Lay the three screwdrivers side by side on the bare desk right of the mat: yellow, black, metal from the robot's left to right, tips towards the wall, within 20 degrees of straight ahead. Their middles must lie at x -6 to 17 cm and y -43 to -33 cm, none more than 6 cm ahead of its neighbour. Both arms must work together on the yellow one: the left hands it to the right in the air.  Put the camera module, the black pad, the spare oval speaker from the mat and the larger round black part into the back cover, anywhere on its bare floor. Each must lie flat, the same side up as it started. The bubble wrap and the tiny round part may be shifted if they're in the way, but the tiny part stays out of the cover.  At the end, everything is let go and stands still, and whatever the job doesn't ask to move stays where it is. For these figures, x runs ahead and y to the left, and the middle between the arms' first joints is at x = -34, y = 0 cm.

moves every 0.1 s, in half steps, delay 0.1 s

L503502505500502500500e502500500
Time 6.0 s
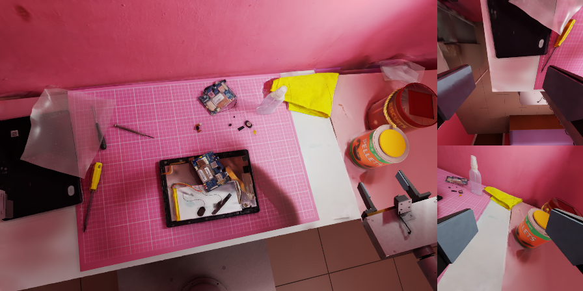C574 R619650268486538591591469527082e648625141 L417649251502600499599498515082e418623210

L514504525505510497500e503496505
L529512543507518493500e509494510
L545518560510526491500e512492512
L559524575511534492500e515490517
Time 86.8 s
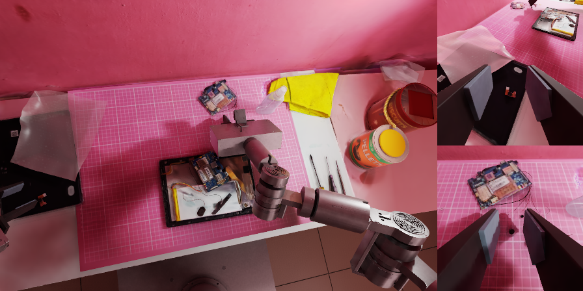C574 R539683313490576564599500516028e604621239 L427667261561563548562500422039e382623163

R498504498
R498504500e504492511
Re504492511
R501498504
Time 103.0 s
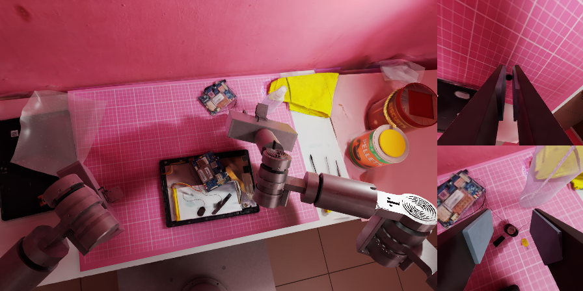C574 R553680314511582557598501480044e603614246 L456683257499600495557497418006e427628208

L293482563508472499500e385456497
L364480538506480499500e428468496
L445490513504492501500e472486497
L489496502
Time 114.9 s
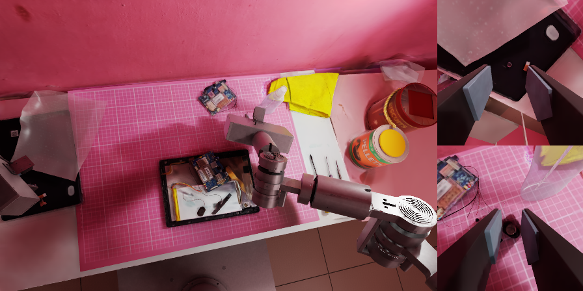C574 R554685313511582556598501480022e602614245 L420675268500600500570500428040e405619209

R500496500500500500505
R502494500
R502492502
R500492502
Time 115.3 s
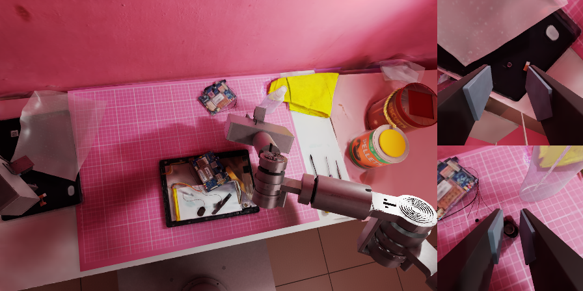C574 R554685313511582556598500480018e602614246 L420675268500600500570500428040e405619209

R494484499
R490476498e500484512
R492482499e500486512
R494480501
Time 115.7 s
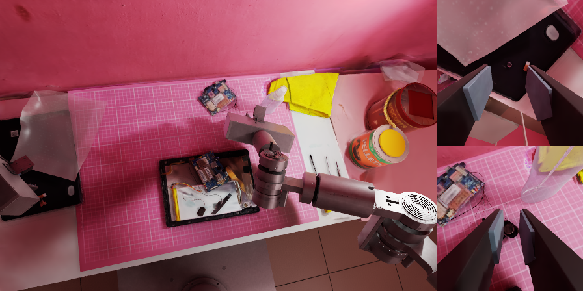C574 R553681313511582556598501480018e602612247 L420675268500600500570500428040e405619209

R492476499
R492482499
R492484499
R490478498
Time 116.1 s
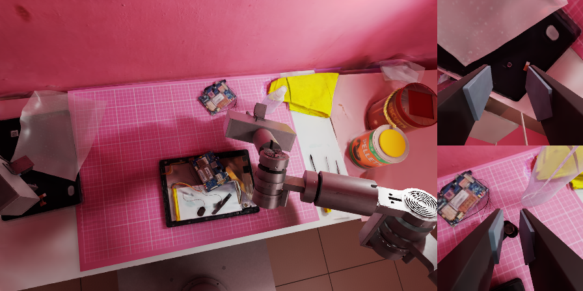C574 R552677313512582556598500480018e601610248 L420675268500600500570500428040e405619209

R492482499
R496492499
hold
hold
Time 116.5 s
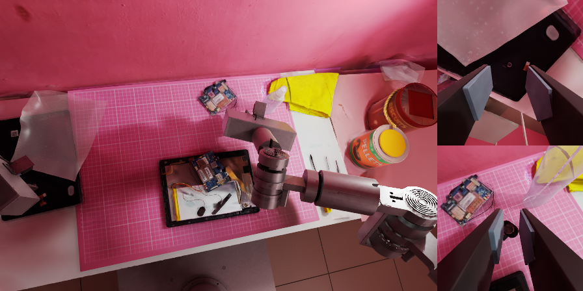C574 R551675313511582556598500480018e600609248 L420675268500600500570500428040e405619209

hold
R473500490500488500500e496500499
R407500462500458502500e485496495
R330500413502424502500e469492493
R285502353502398502500e453488488
R282508298500382500500e450486484
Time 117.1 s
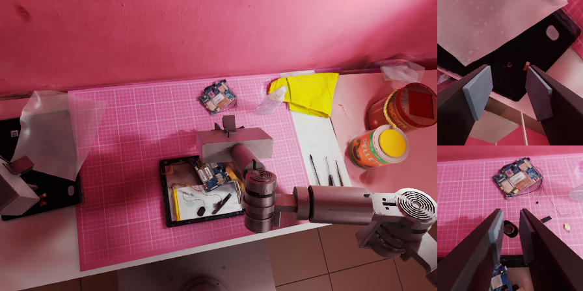C574 R518675294480582554595502532018e595608247 L420675268500600500570500428040e405619209

R314514261502382498500e448486481
R366520255502392498500e452488482
R422520295500416498500e464490484
R465512371498450500500e479494491
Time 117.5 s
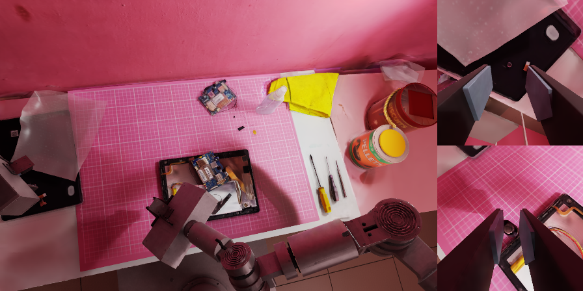C574 R487678245448582525544501590017e586606244 L420675268500600500570500428040e405619209

R490504452500482500500e492498497
R499502494
hold
hold
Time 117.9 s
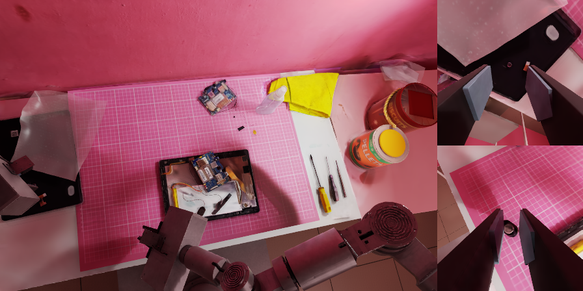C574 R486679239446582521536501593017e584605243 L420675268500600500570500428040e405619209

hold
R500512498
R501524496
R501522496
R500516498e509528483
R500516498e509530481
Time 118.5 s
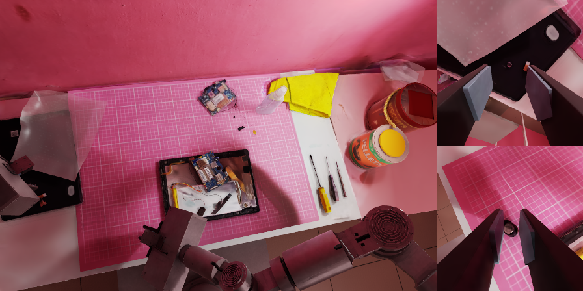C574 R486683239446582521536500593017e584608241 L420675268500600500570500428040e405619209

R501514496
R500508500
R500504500500500500514
R500502500500500500508
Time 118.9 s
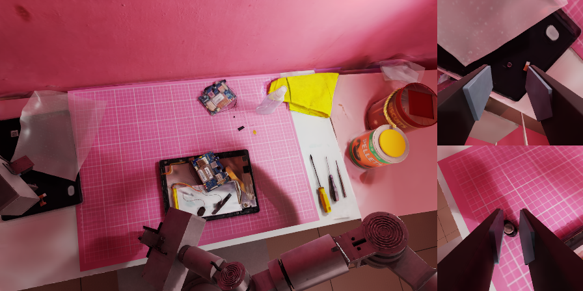C574 R486685239446582521537500593021e585611239 L420675268500600500570500428040e405619209

hold
hold
hold
hold
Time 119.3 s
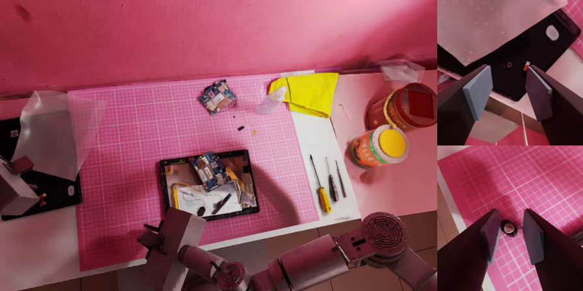C574 R486685239446582521537500593026e585611239 L420675268500600500570500428040e405619209

hold
R500494502
R499490504
R499488504
R501488504e507508497
R500480502500500500518e506508499
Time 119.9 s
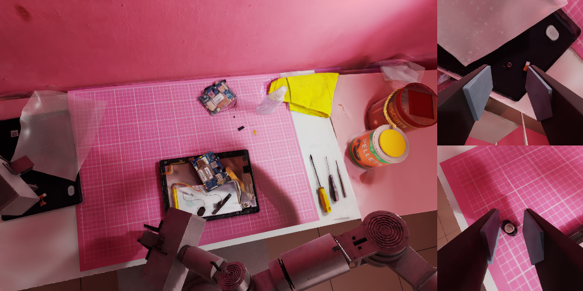C574 R486683240446582521536500593026e585610240 L420675268500600500570500428040e405619209

R501476496498500500518
R498482498500500500507
R498482500
R500476500
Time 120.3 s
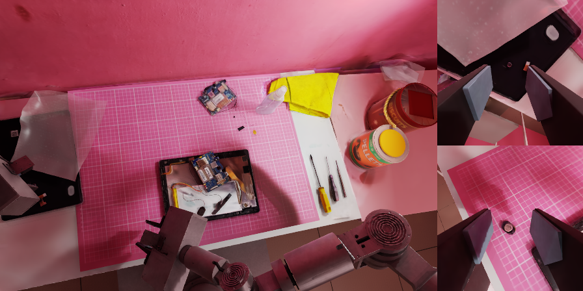C574 R487679239447582521537500593044e586610240 L420675268500600500570500428040e405619209

R500482500
R498482500e504506499
R498476500e504506499
R500484498
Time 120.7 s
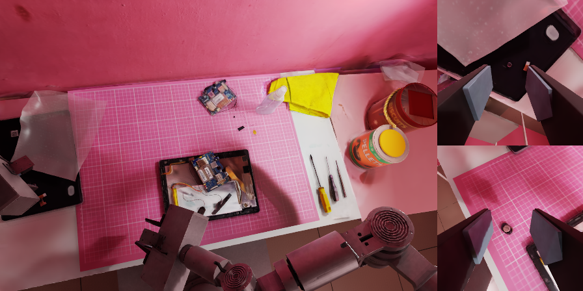C574 R486675240447582521537500593044e586609241 L420675268500600500570500428040e405619209

R500494500
hold
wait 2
R523508546498510498500e518502511
R589524663495536491500e563502539
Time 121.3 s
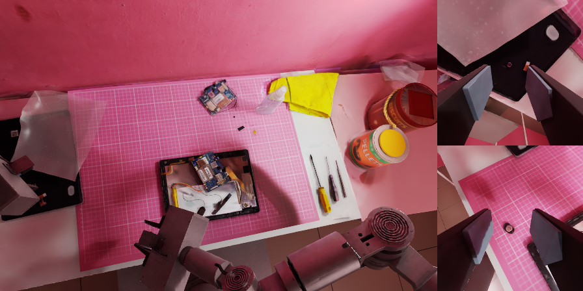C574 R487674240447582521538500593044e588609242 L420675268500600500570500428040e405619209

R677534777492566487500e614496561
R627520687497546491500e577496539
R655508680497548493500e584492534
R712500713491562494500e612486537
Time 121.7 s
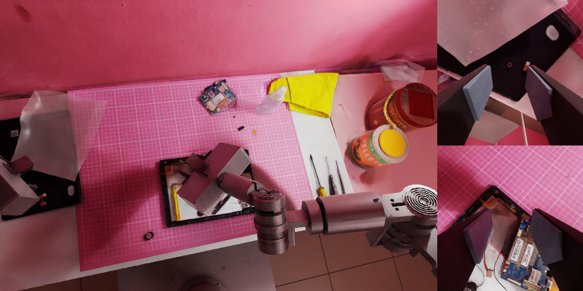C574 R518679286464587534571501571044e606609251 L420675268500600500570500428040e405619209

R647496642497542495500e573488522
R575494563498520500500e537494508
R540498531498510500500e519496505
R518502513
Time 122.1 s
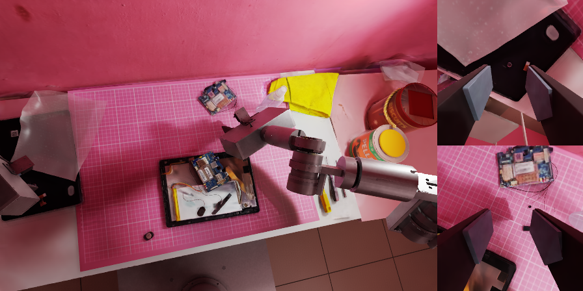C574 R541678308474588539584501554044e617607254 L420675268500600500570500428040e405619209

R498500500
hold
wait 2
L520508491498502500500e510506500
L570528471493510503500e539524498
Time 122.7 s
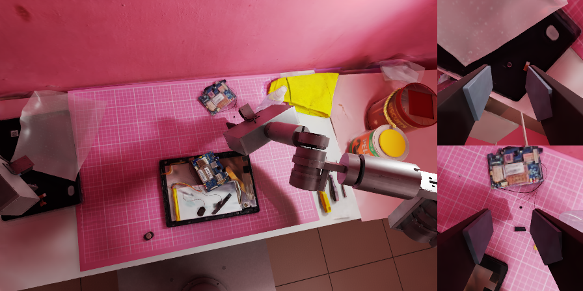C574 R542678309475588539585500553044e618607254 L421676267499600500570500428040e409621209

L629544444491518507500e576544494
L679546424491524505500e606556485
L707532411496526501500e624554476
L710508407503524496500e627546466
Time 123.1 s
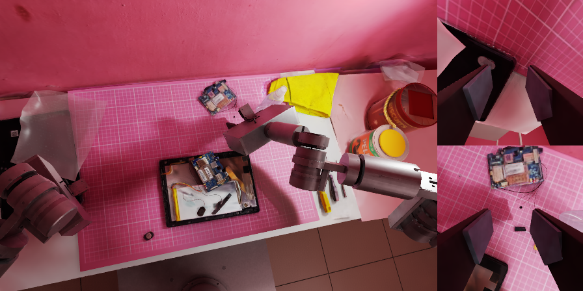C574 R542678309475588539585500553044e618607254 L455684253494600495558499419040e425629206

L693486412505520493500e620534463
L653476430506514491500e598520470
L594480459503508492500e560510480
L535490483e522504491
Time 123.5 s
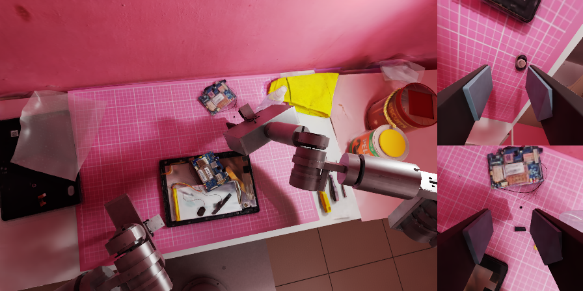C574 R542678309475588539585500553044e618607254 L487680239500600499549500413040e444634201

L507498497
hold
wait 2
L500512498502500500495
L500524498502500500495
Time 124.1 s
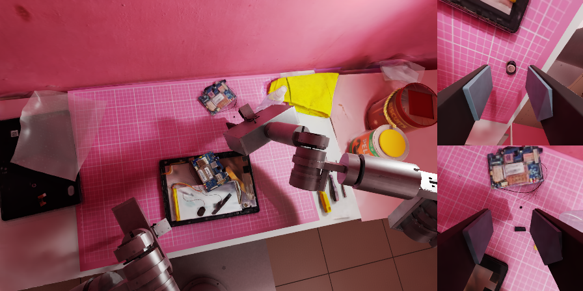C574 R542678309475588539585500553044e618607254 L488680238500600500549500413037e446635199

L498528498
L498526498
L498522498
L498518498e509508483
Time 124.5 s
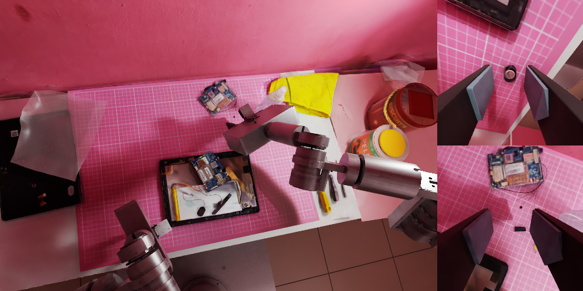C574 R542678309475588539585500553044e618607254 L487686238499600500549500413036e446636197

L498510500e513506484
L502506498
L502504500
L500504498
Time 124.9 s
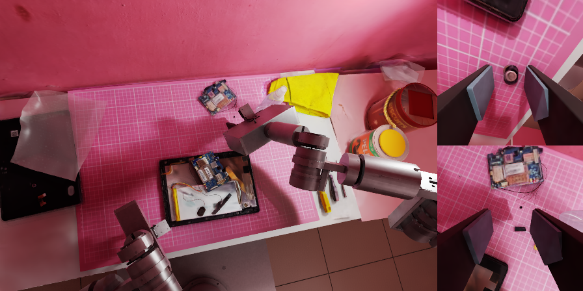C574 R542678309475588539585500553044e618607254 L487687238499600500548500412036e446637196

L500502500500500500476
L500502500498500500476
L498502500500498500489
hold
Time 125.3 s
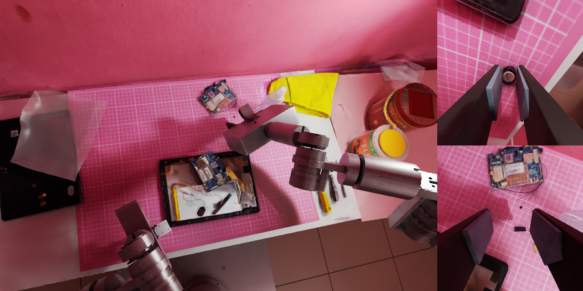C574 R542678309475588539585500553044e618607254 L487687238499600500549500413016e447637196

hold
hold
L500496500500500500507
L500494500
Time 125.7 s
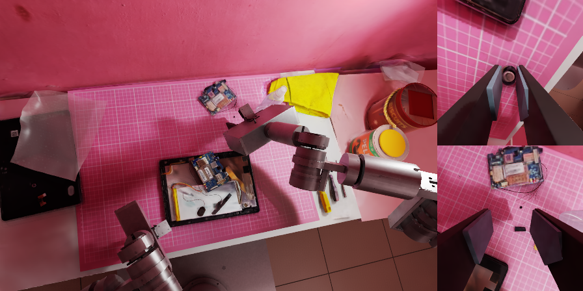C574 R542678309475588539585500553044e618607254 L487687238500600500549500413015e447637195

L502492502
L502492502498498500500
L496484499
L492476499
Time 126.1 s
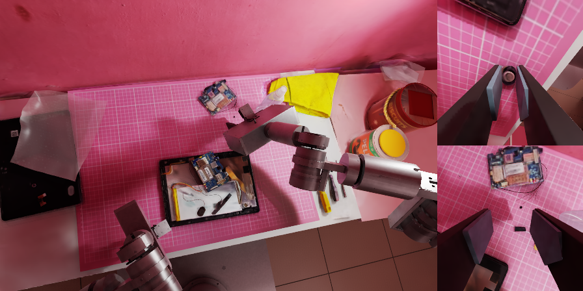C574 R542678309475588539585500553044e618607254 L487685237499600499549499413015e447637196

L494484501
L494484501
L492478499e504500499
L494484499
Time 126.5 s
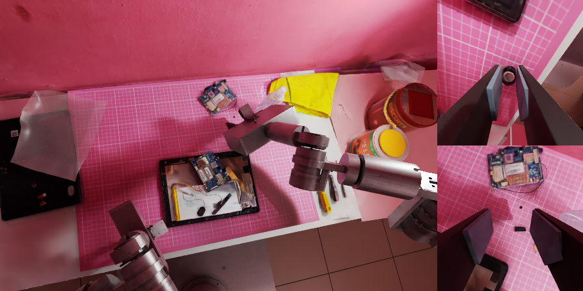C574 R542678309475588539585500553044e618607254 L485681237499600499550499413015e447636197

L494484499
L492478499
L496482499
L498494500
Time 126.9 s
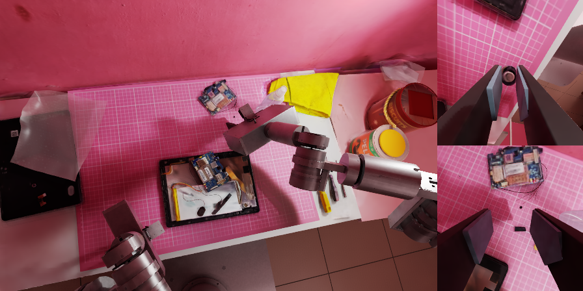C574 R542678309475588539585500553044e618607254 L484678237499600499550499413015e447636197

hold
hold
hold
L489504506500504500500e487500504
L456518523500512502500e459496514
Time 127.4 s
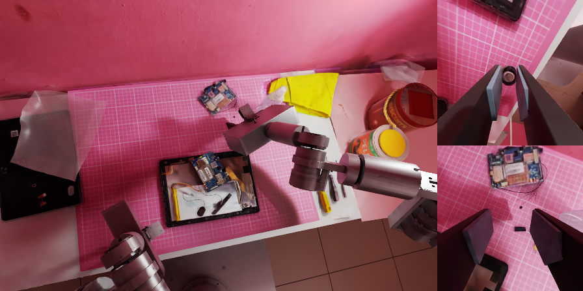C574 R542678309475588539585500553044e618607254 L483677237500600499548499412015e444635198

L412532544497520506500e423490524
L375534560495524505500e397478532
L350522575497522504500e381466533
L339504579500518500500e380456529
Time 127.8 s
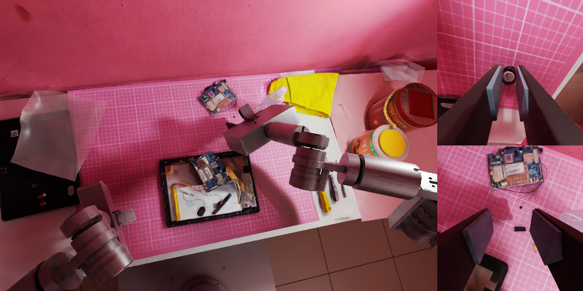C574 R542678309475588539585500553044e618607254 L460684249498600496532497405015e428631203

L348488574504514499500e389452522
L376478561507508497500e413456514
L423482538504504499500e446470507
L469492515e479488503
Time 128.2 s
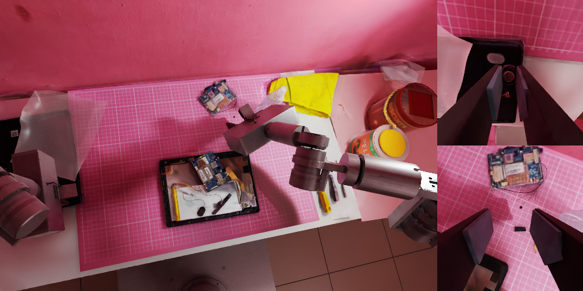C574 R542678309475588539585500553044e618607254 L434681261499600499525499403015e410624206

L493498503
hold
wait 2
L500512500
L502524500
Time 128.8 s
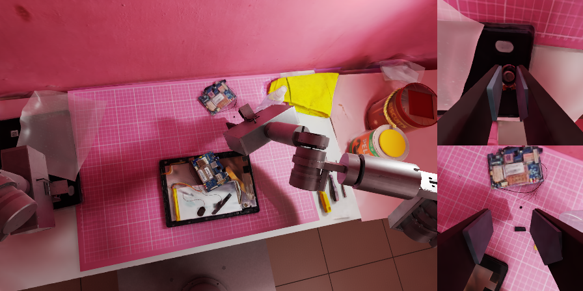C574 R542678309475588539585500553044e618607254 L434682262499600500525500403015e408623207

L502520498
L502514498
L500516500
L500514500
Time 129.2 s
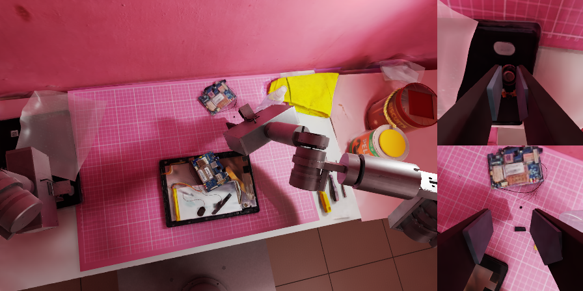C574 R542678309475588539585500553044e618607254 L434685262499600500525500403015e409624206

L500508498
L500504500500500500514
L500502500500500500508
hold
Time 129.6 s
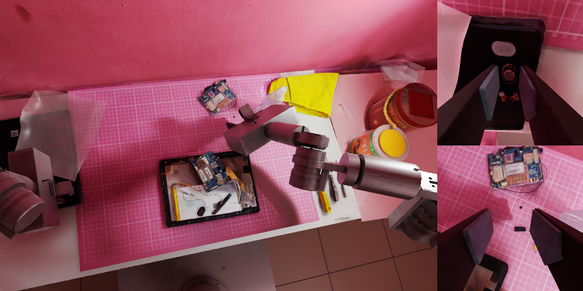C574 R542678309475588539585500553044e618607254 L434687262499600499525500403026e409624206

hold
hold
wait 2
L496490499
L494482499
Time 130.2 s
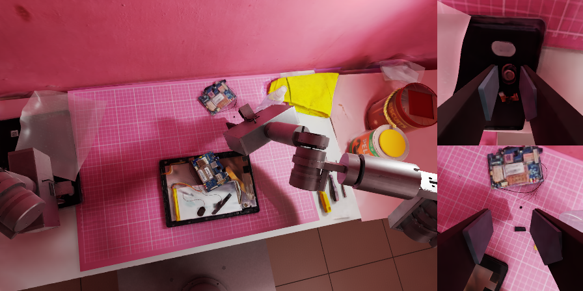C574 R542678309475588539585500553044e618607254 L434686262499600499525500403024e409624206

L496476499500498500516
L498474500500498500516
L500484502500500500506
L500482502
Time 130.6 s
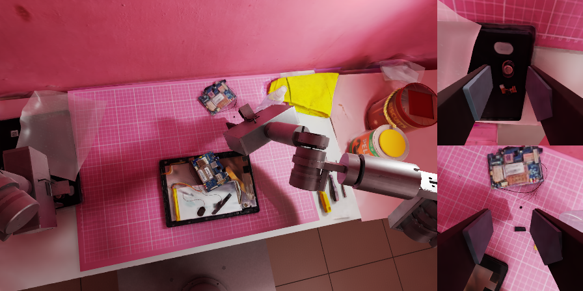C574 R542678309475588539585500553044e618607254 L434682262500600499525500403040e408623206

L500474500
L500484502
L500484502
L500476500
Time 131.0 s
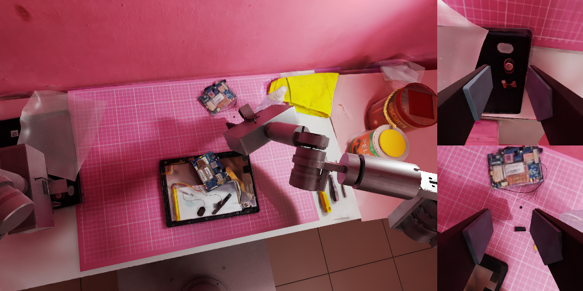C574 R542678309475588539585500553044e618607254 L434678262500600499525499403040e408622208

L500482500
L500494500
hold
hold
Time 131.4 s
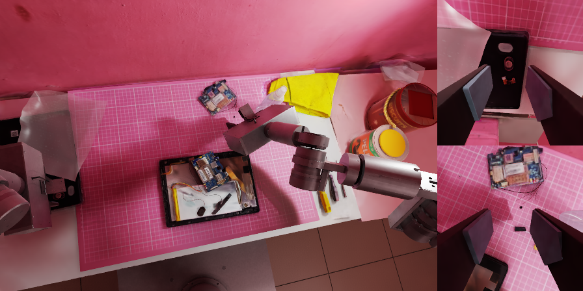C574 R542678309475588539585500553044e618607254 L434676262500600499525499403040e408621208

hold
R500504500500500500478
R500510500500500500478
R500512498500500500490
R500510498
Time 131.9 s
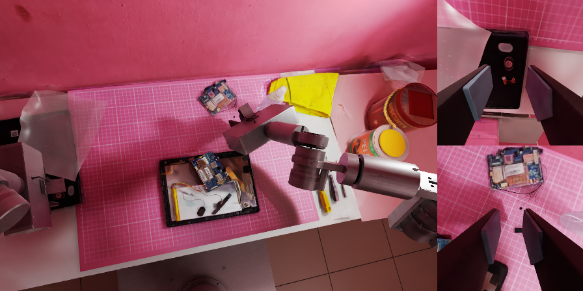C574 R542679309475588540585500553024e618608254 L434676262500600499525499403040e408621208

R498510500e496518487
R500508500e496520487
R499508496
R500506498
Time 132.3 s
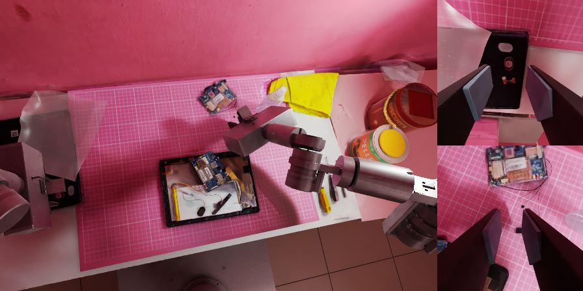C574 R542681309475588540585500553024e617610252 L434675262500600499525499403040e408621208

R500506500
R500506500
R500506500
R498506500
